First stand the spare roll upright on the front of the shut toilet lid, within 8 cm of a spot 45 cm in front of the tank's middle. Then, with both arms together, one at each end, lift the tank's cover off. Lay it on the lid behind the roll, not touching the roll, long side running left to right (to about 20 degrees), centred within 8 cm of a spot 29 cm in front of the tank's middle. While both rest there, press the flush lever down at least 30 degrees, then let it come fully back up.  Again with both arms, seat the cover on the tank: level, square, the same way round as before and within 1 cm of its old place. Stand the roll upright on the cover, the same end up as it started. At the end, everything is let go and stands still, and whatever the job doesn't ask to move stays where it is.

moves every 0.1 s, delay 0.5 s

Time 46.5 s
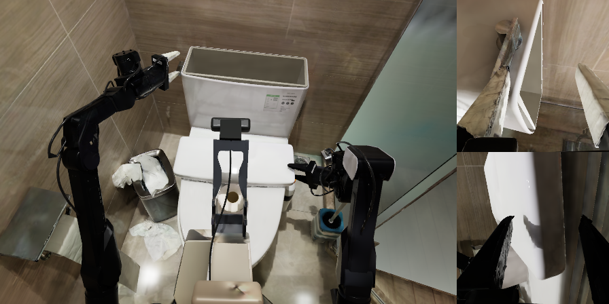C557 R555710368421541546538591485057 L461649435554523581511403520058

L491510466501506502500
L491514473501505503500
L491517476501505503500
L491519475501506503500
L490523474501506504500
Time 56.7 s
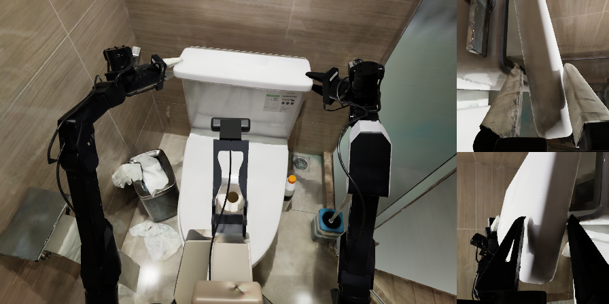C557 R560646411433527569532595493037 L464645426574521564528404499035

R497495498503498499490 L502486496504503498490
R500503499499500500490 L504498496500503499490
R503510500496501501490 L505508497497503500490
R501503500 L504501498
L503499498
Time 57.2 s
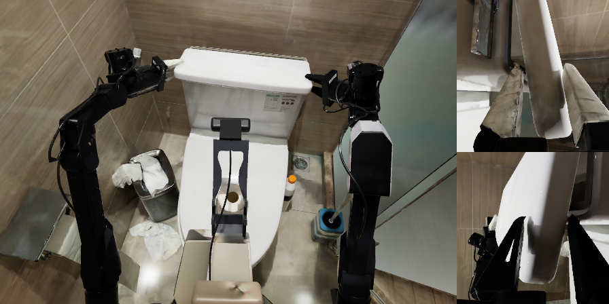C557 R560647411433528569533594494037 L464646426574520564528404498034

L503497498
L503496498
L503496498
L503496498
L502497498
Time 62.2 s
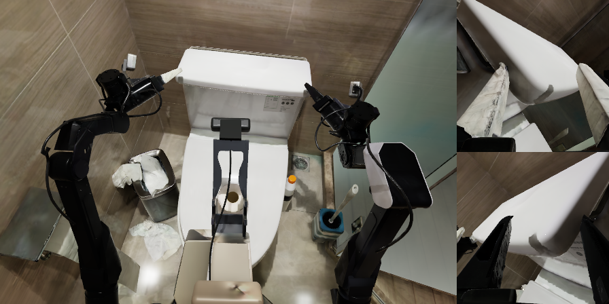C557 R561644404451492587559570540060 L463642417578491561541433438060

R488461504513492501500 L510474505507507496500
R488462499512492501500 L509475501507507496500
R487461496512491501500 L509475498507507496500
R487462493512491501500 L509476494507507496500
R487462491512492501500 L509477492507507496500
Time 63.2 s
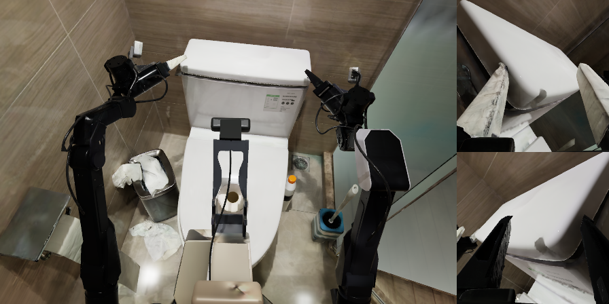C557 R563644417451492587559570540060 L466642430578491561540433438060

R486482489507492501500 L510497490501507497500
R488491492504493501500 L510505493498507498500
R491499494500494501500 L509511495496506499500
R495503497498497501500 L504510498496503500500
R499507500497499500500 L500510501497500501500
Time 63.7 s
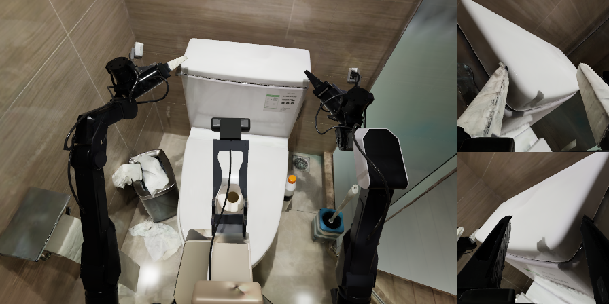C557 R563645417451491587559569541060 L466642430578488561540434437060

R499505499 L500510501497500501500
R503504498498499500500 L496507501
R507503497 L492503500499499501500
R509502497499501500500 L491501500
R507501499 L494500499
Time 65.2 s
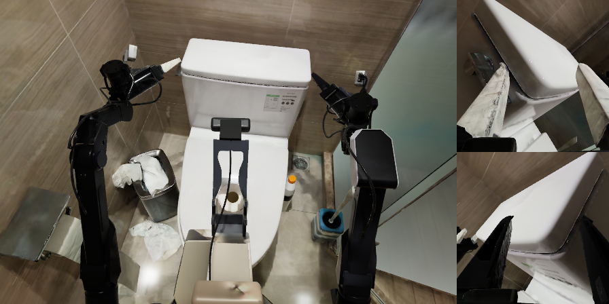C557 R568645415451491587559570540058 L460645430577492563541432440059

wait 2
R503498495 L498498496
R507496490 L495498493
R506497478501500498500 L491497488
R503500467500499495500 L488498484
R500500472499499496500 L490498487
R493504474501497493500 L491500487
R485511472501493492500 L491501484
R482514471501492491500 L491501482501500500500
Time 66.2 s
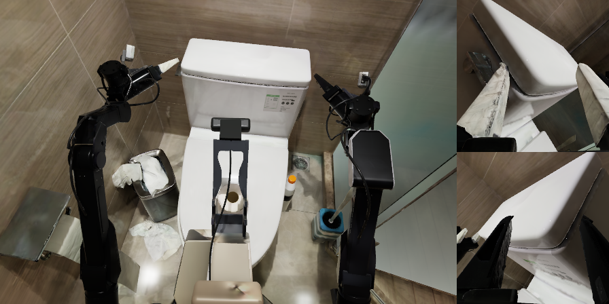C557 R570645409450492586559570540058 L457643427578491562540432439059

R480515471502491492510 L492501482
R479516472503489493510 L492502482
R482515476502490494506 L493502484
R482516477503490495508 L495502488
R480517475504488494508 L497502491
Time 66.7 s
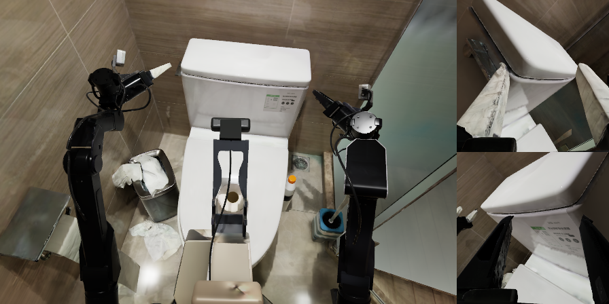C557 R565649397443499582564562545058 L453642420578490562540432439059

R483516479502490496500 L498502494
R483516479502490496508 L499501497
R481518475504488495507
R484515479503489497500
R485516479503489498508
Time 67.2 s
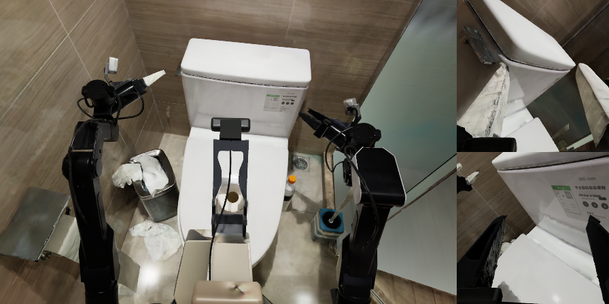C557 R555657385429503571563549561074 L450643413578490562540432438059

R483519476505488496508
R485519480503490497505
R485518479503489498507
R483521476505487497506
R485519479503489498500
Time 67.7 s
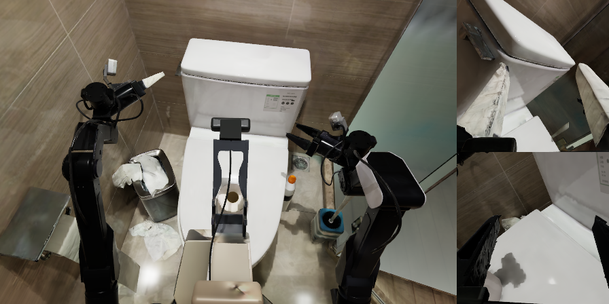C557 R547664375418505557554538575084 L450643412578490562540432438059

R486519479503489499500
R484520475506488499500
R486520479503490499500
R486520478502489499500
R485521475505488499500
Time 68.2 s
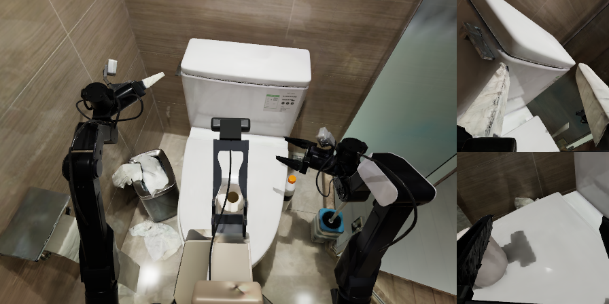C557 R539673364409506541541527587094 L450643412578490562540432438059

R488518478503490500500
R487519478503490500500
R487520476505489500500
R488518478502490500500
R490515482502492500500
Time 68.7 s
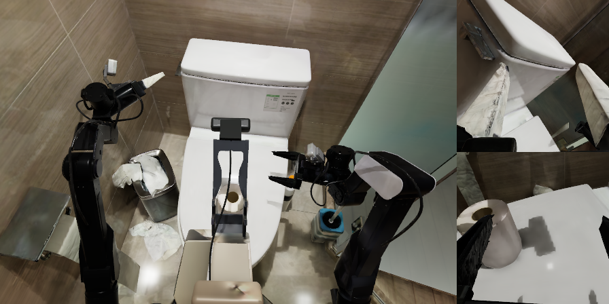C557 R531683352403506522523514596094 L450643412578490562540432438059

R491512485503493501500
R492511487502494501500
R494510489500495500500
R495508491500496500500
R496505494
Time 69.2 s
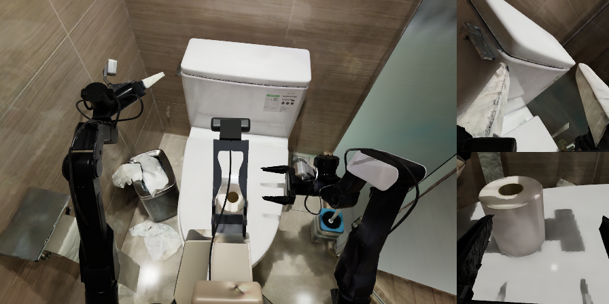C557 R526690344401505509509505599094 L450643412578490562540432438059

R496505494501497500500
R497505494502497500500
R497505494501497500500
R496505494501497501500
R497503496
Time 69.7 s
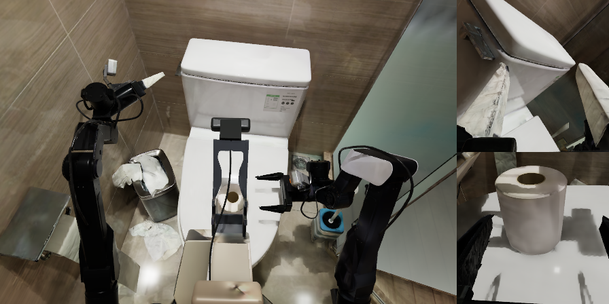C557 R524694339400505502502502600094 L450643412578490562540432438059

R498502499
hold
hold
hold
R495502500
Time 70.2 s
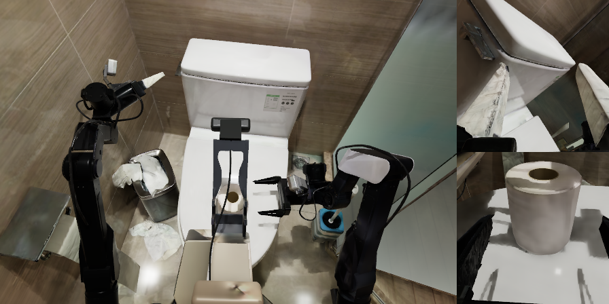C557 R522696336400505497497500600094 L450643412578490562540432438059

R491504499
R481509498
R475511497
R481509495
R484506496
R484504498
R483503498
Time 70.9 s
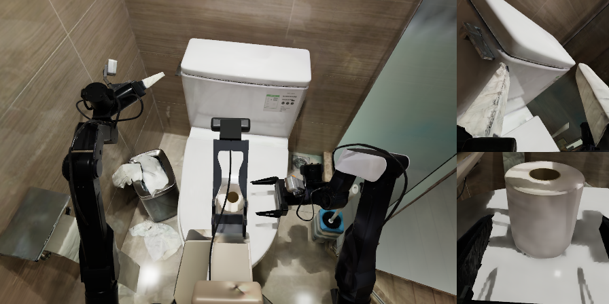C557 R519697337400504498498498600094 L450643412578490562540432438059

R486503498
R490503499
R492502500
R492501500
R492501500
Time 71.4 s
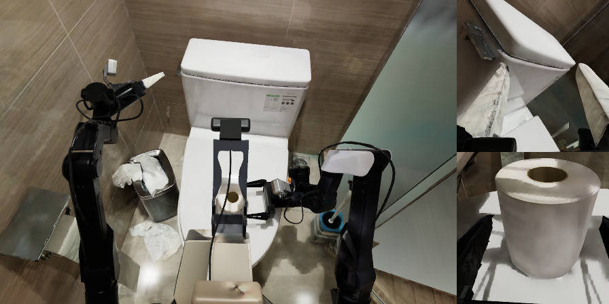C557 R510700336400504497497499600094 L450643412578490562540432438059

R492501500
R493501500
R494500500
R496500500500501500482
R498500500500501500482
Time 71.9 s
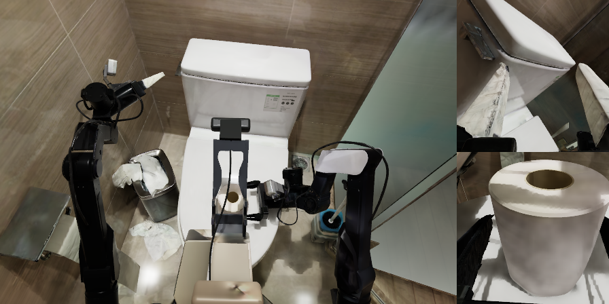C557 R506701335400504497497499600094 L450643412578490562540432438059

R499500500500500500487
R500500500500500500490
R500500500499500500492
R500500500499500499492
R500500500500500500492
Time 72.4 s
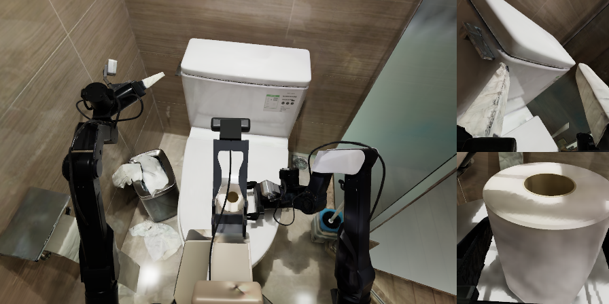C557 R504701336400504497497499600086 L450643412578490562540432438059

hold
hold
hold
hold
R501496500
R501492500
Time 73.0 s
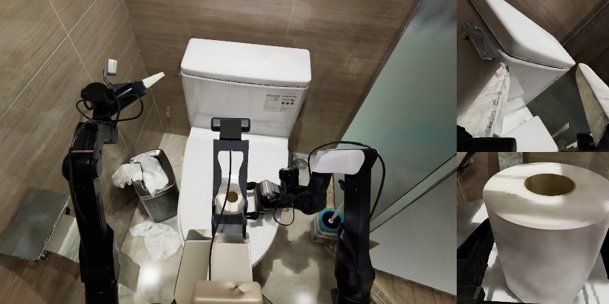C557 R504701335400504497497499600084 L450643412578490562540432438059

R504478504
R507466510500501501490
R510454527502504503490
R512450539503506503490
R514452549503507502490
R515456553503508502490
R515458554503508502490
R514460552503507502490
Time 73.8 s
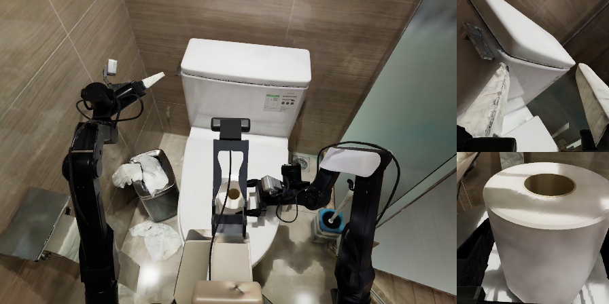C557 R506693338400506497498502600084 L450643412578490562540432438059

R515459550503508501490
R516458549502508501490
R517454546502509501490
R517452544503509501490
R518449540503509501490
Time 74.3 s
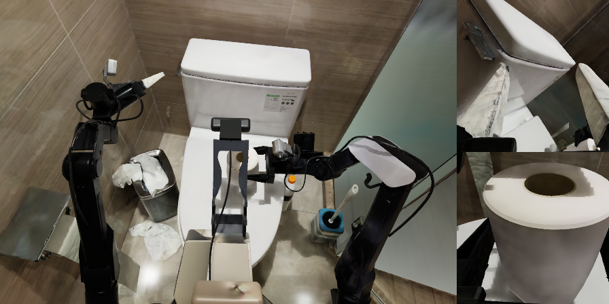C557 R513675361400505508508502600084 L450643412578490562540432438059

R518447537503510501490
R519445534503510501490
R520444533503510502490
R520445535503512502490
R519451537502513501490
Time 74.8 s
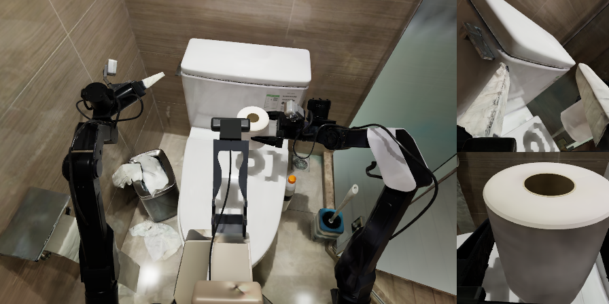C557 R520657382403506522522502598084 L450643412578490562540432438059

R516462536502512501490
R513472534502512501490
R511483530501511500490
R510487531501511501490
R511489534501512500490
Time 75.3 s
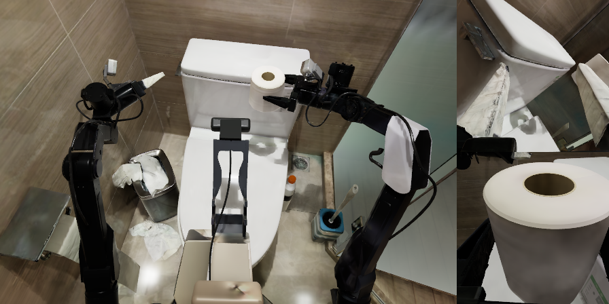C557 R530633399409506541541500591084 L450643412578490562540432438059

R511490531501511500490
R508497530501510501490
R506503529502510500490
R505506527502508500490
R502504517501505501490
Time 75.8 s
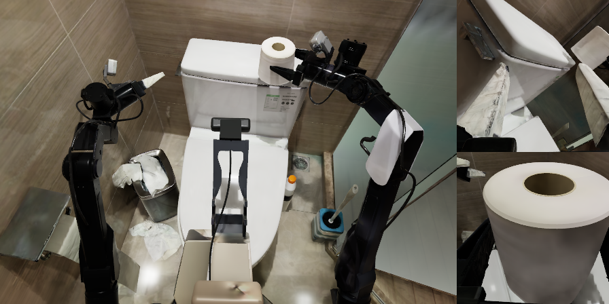C557 R537625416420506560560500580084 L450643412578490562540432438059

R500505510
R499505505
R499505503
R500504502
R501499501
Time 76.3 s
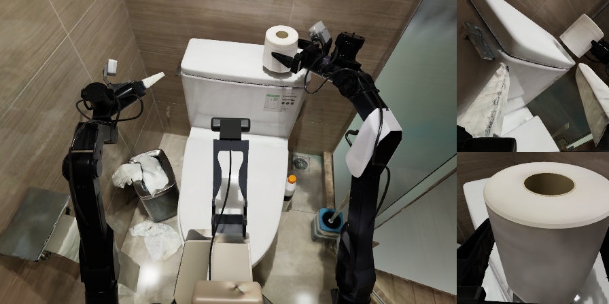C557 R539628428428505569570500572084 L450643412578490562540432438059

R502498499
R502500499
R502501498
R502502499
R502504499
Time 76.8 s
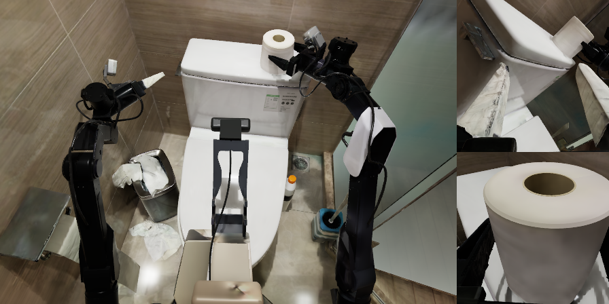C557 R538632430428505569570500572084 L450643412578490562540432438059

R501504499
R501503500
R501502500
R501502500
R501503500
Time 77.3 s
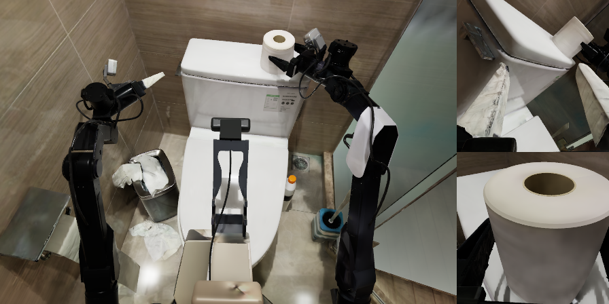C557 R538632429428503570570499572084 L450643412578490562540432438059

R501502500
hold
hold
hold
R500501500500500499514
R500501500500500499512
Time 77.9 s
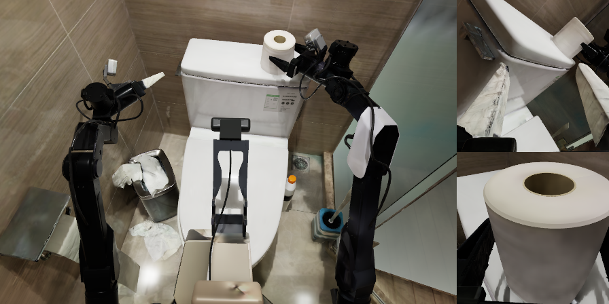C557 R539632429428503570570499572084 L450643412578490562540432438059

R499501500500500500508
hold
R500498500
R500498500
R502498498
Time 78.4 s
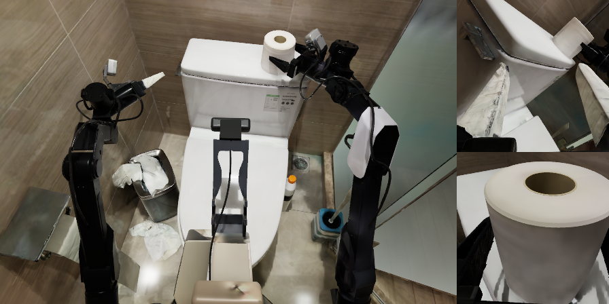C557 R539633429428504570570499572094 L450643412578490562540432438059

R504498496
R512498490
R518496484
R525494479
R527492477
